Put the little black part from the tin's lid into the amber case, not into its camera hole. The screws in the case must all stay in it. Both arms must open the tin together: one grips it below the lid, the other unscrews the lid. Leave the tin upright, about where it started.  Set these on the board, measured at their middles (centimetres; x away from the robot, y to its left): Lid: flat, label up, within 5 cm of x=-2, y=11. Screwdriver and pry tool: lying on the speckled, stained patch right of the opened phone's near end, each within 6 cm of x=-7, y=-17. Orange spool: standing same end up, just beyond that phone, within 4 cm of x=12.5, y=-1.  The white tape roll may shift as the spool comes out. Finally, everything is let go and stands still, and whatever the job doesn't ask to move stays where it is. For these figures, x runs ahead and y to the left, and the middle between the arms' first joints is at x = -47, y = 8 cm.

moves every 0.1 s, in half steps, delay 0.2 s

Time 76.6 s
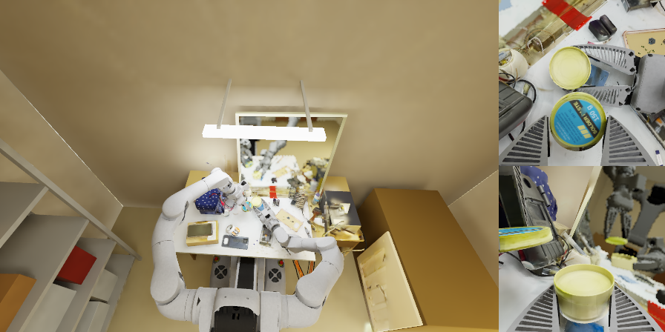C550 R508822436456526586582472550068e589744316 L491808418533594507560485421074e421689352

R495504510495500510490 L507508482504526508490
R495502512495502512490 L503510478503528510490e530480500
R495504510495500512490 L505508482502524508490e530480498
R495506510495500512490 L509502487504524508490
R497504512493500512490 L507506482505528510490
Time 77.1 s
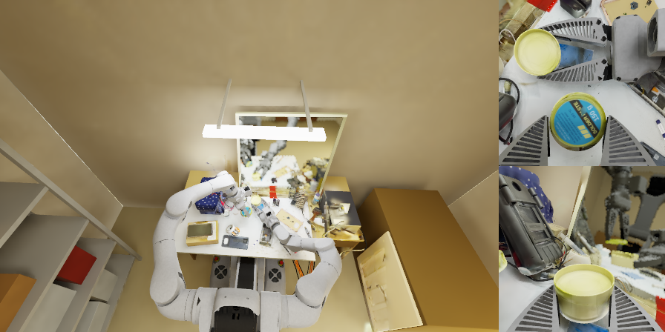C550 R506824438454526585584483551068e586747315 L491811412526596502542490410074e426687352

R495504508495500510490 L507508482504526508490
R497502510495500510490 L505510482502526508490
R495504510495500512490 L503512478503528510490
R497502512495500510490 L507508480503524510490
R495504508496500508490 L505510480502526508490
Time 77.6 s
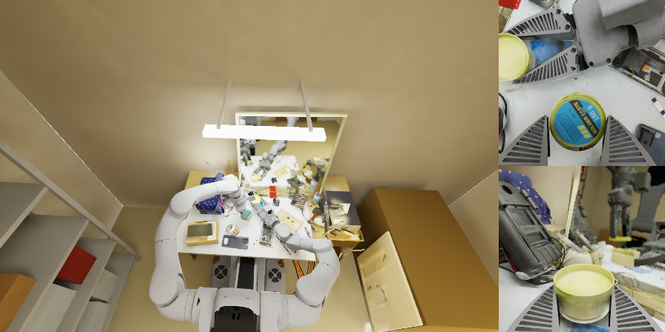C550 R506825441452527583585493551068e584749315 L491813406518598499522495403074e431684352

R497506510496500506490 L503512478503530510490
R496506506496500506490 L505510480502526508490
R496504506 L507510480502526508490
R496508506 L503512476503528510490
R496506506 L505510478502524508490
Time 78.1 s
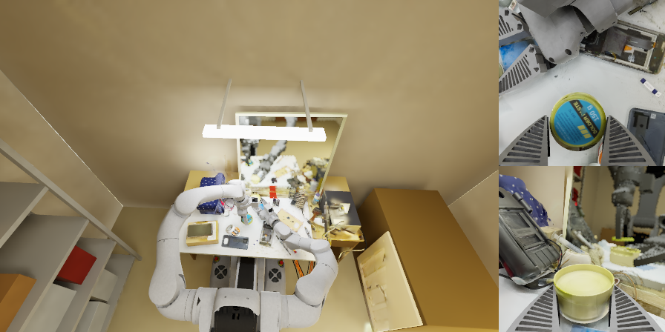C550 R505827443450527583586499552068e582752315 L491816401510599497501497400074e436682351

R496504504 L505510480502524508490
R498502504 L501514478503526510490
R498500504 L503514478502526508490
R500500502 L505514482500518506490
L505516486500510504490
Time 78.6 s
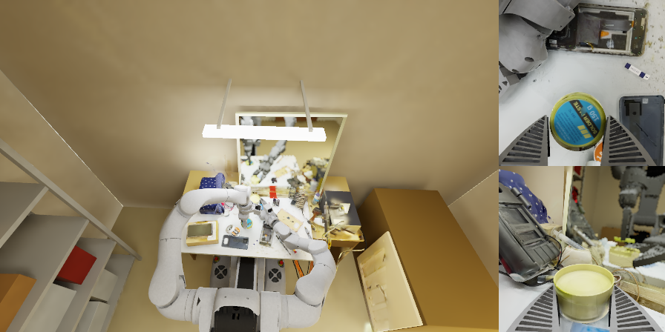C550 R504828444450527583586499552068e580753315 L492819395501600498481498402073e441681351

L503518488502508502490
R500500502 L499520486500508502490
L497520488500506502490
L501518490
L500512492
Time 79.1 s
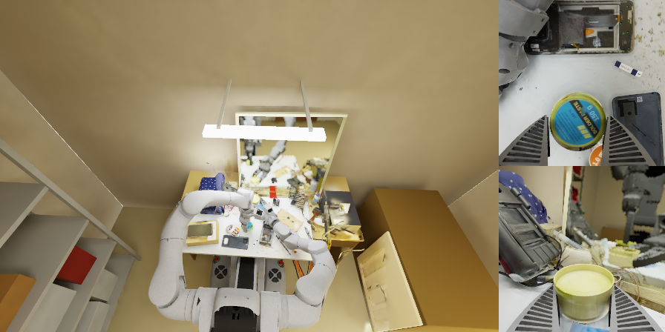C550 R504828444450527583586499552068e579754315 L493822392499600498475498403073e443682351

L498512494
L498514494
L498516494
R500502500 L498514494
L498514494
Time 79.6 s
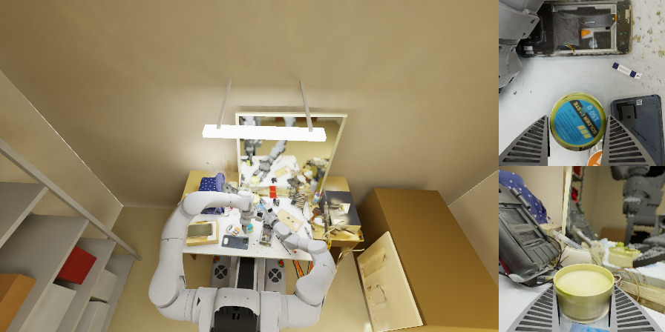C550 R504828444450526583586499552068e579754315 L493824391500600498474498403073e443683351

L498514494
L498514494
L498514492
L498514492
L498514494
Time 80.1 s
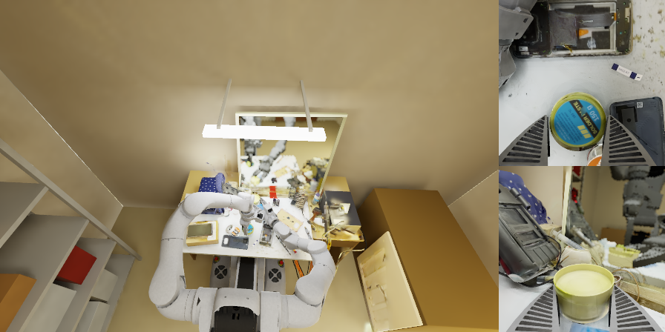C550 R504828444450526583586499552068e579754315 L493826390500600499474499403073e443684351

L498514494
L498514496
L498512498
L496510498
L496510500
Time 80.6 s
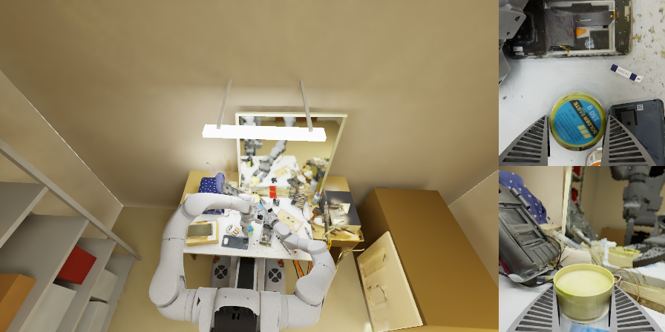C550 R504828444450526583586499552068e579754315 L493828389499600498474498403073e443685351

R500500500500500500515 L498508500500502502516
R500500500500500500515 L498506498500502502516
R500500500500500500514 L498506498500502502515
L496506500
L496504500
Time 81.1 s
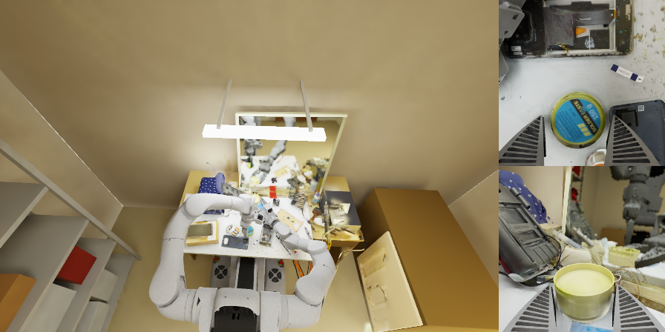C550 R504829444450526583586500552080e579754315 L494829389499600498474498403087e444686351

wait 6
R502498498 L500496500
R502496496 L500492500
R505492492 L500482500
R507488486 L500472502
R509488483 L498466502
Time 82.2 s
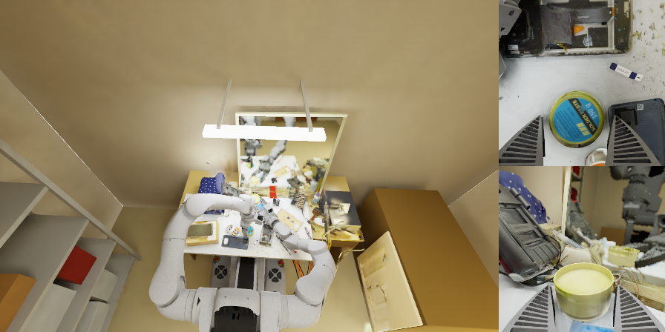C550 R505828443451527583586500551081e580753314 L493828389498600498473498404087e444685351

R509488485 L496466500
R509488485 L496466498
R505490492 L498476498
R504490494 L494476498
R502490492 L490472495
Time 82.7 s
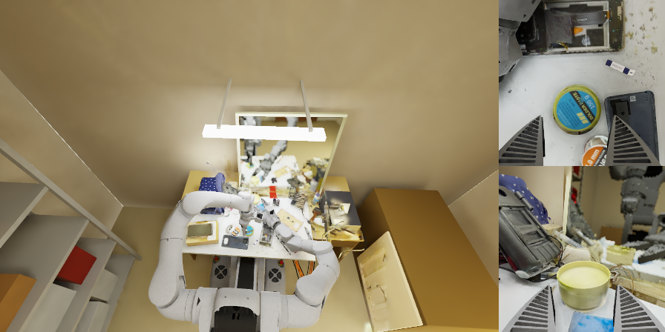C550 R507827439451527583586500551081e585751313 L491821389498600499473498404087e441680350

R503492490 L488468497
R504492492 L488468497
R504492492 L486470497
R503492490 L486470497
R503492490 L484472497498498498500
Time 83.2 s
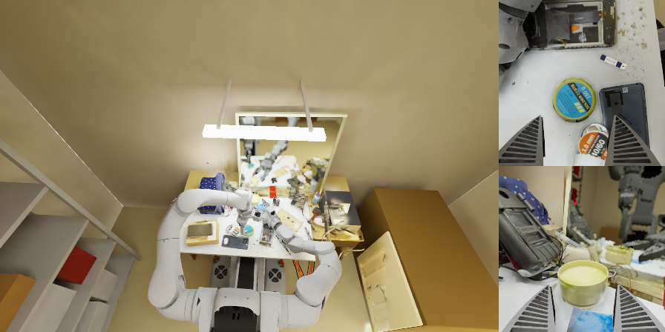C550 R508826437451527583586500551081e587750312 L488816389498600499473498404087e438676349

R504492492 L480476495
R504490492 L478478495500498496500
R504492492 L480476495
R504492492 L482476495500498496500
R504492492 L484476495498498494500
